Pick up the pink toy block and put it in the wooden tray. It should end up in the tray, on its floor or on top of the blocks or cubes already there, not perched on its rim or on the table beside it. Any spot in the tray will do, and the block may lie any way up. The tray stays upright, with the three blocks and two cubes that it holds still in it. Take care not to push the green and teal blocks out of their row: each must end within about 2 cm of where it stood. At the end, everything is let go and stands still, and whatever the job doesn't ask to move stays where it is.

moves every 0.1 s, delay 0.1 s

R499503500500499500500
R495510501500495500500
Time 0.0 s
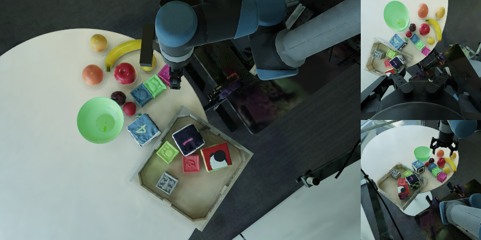C583 R497728313501600499509501600085

R490521503500490500500
R485535505500484500500
R480550507500477500500
R478563510500472500500
R478573512500467500500
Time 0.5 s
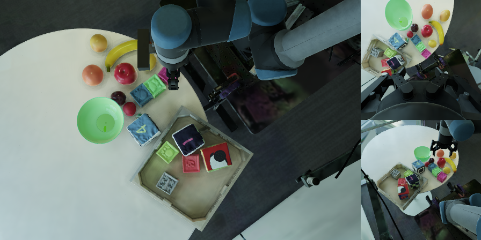C583 R494735313500600499496501600085

R481580515501463500500
R485585517501461500500
R490586519501460500500
R496584520501460500500
R501579520501461500500
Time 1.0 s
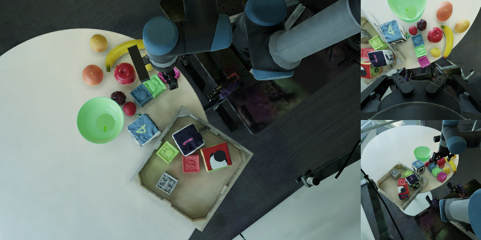C583 R488758317500600499460500591085

R506572518500464500500
R509562516500468500500
R510551514500474499500
R509537510500481499500
R507525507500488499500
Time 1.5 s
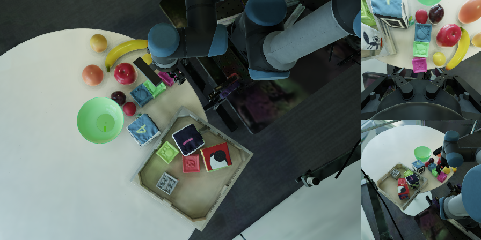C583 R488778322499600500430500571085

R505515504500493499500
R504509502500497500500
R503505501
R503503501
R502502501
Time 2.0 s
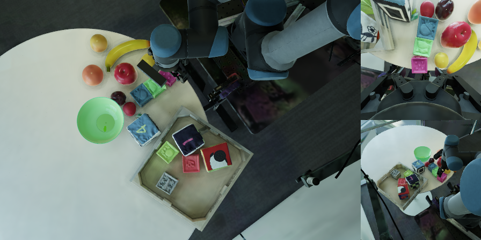C583 R489782324499600500424500566085

R502502501
hold
hold
hold
hold
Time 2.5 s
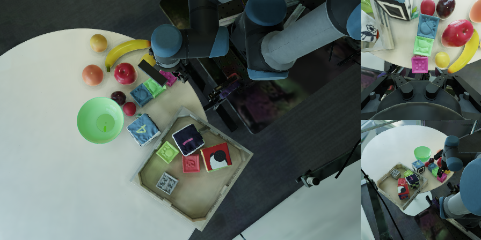C583 R490783324500600500425500566085

hold
R499505500500499500488
R500511500501499499488
R500517499501499499488
R500522499
R501520499
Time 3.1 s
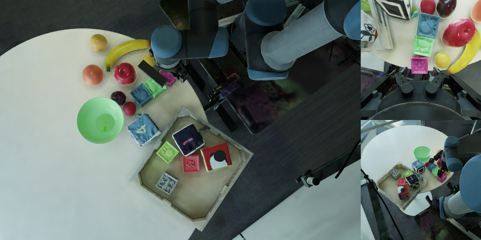C583 R490785324500600500424500565073

R501521499
R501522499
R501519499
R501519499
R501518499
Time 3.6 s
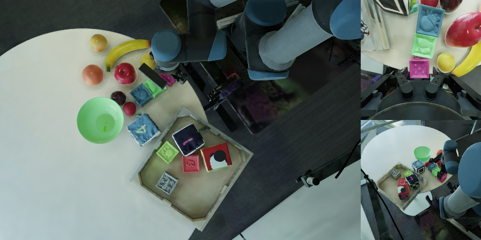C583 R490791324500600500424500565073

R501515499
R501512499
R501509499
R501506499
R501504500500500500460
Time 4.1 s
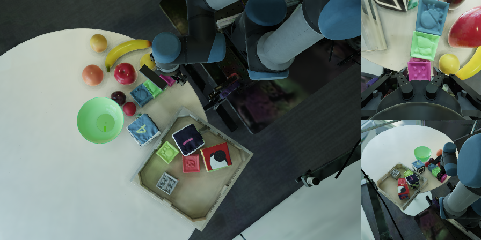C583 R490795324500600500424500565073

R501503500500500500460
R501502500500500500460
hold
R501501500500500500460
R501500500500500500460
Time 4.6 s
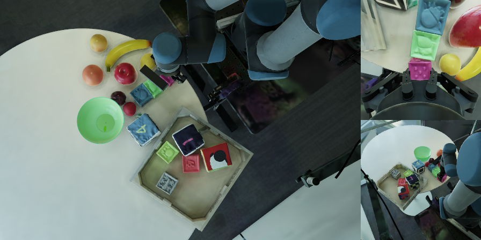C583 R490796324500600500424500565043

R501500500500500500460
R501500500500500500460
R501500500500500499460
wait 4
R501487500
R501473500
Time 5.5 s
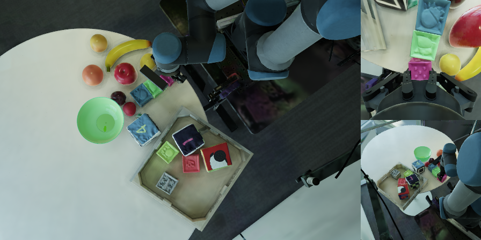C583 R490795324500600500424500565041

R501451499
R500433498
R501427492
R503426487
R503439485
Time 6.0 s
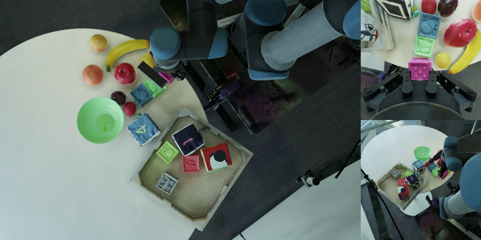C583 R490782323501600500424501565041

R504453486
R503469489
R502481493
R501488496
R500493498
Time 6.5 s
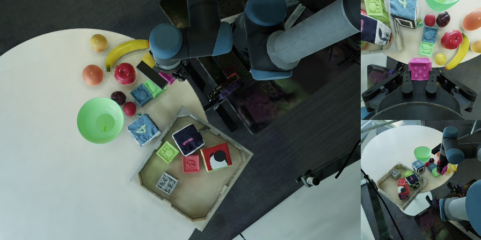C583 R491770320501600500424501565041

R500495499
R499496499
R499497499
R499498499
hold
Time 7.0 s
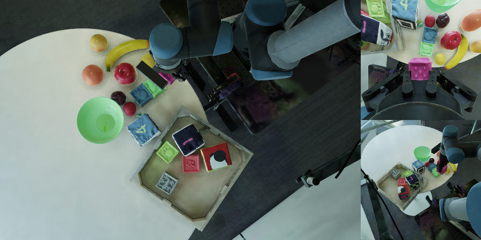C583 R491768319501600500424500565041

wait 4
R499499495500498500490
R494496482500493500490
R487491459500485500490
R482487431500476500490
R481486399500467501490
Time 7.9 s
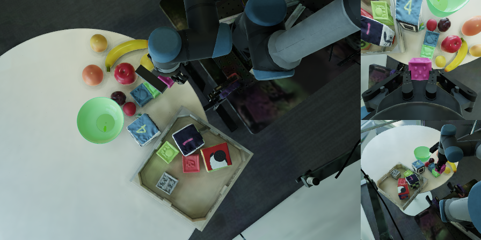C583 R490767315501600500421500561041

R487488368500460501490
R492492389500467501490
R505498370500464500490
R522505355500461500490
R522507382500469500490
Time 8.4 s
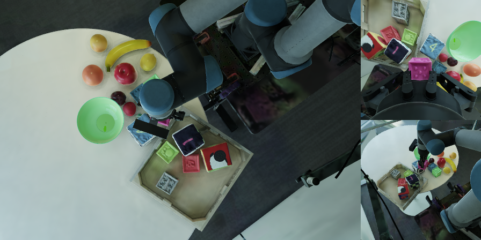C583 R486763282500600500405500530041

R539513368500466500490
R533511404500475500490
R548516393500473500490
R559520391500472500490
R550517413500478500490
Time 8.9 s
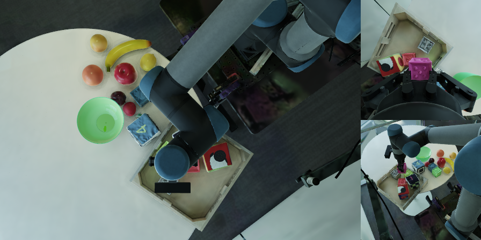C583 R495766246500600500400500498042

R553519419500479500490
R544516439500483500490
R532512458500488500490
R520508474500493500490
R511505486500496500490
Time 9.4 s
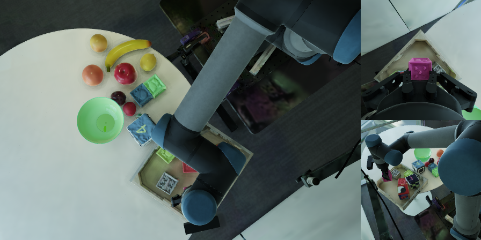C583 R509771224500600500402500478042

R505503493
R502502496
R501502498
hold
hold
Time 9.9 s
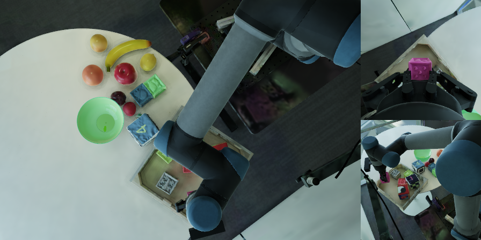C583 R512771221500600500403500476042

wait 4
R499506501
R499512501
R499517501
R500522501
R500524501
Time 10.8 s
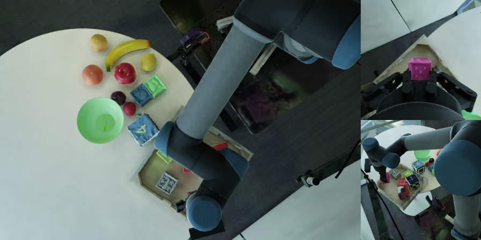C583 R511774221500600500403500475042

R500525501
R500526501
R500522502
R500522502
R500523502
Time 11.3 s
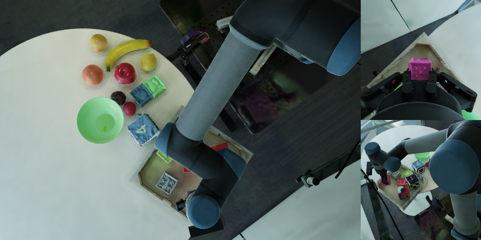C583 R511780221500600500403500475042

R500524502
R499525502
R499526502
R499522502
R499521502
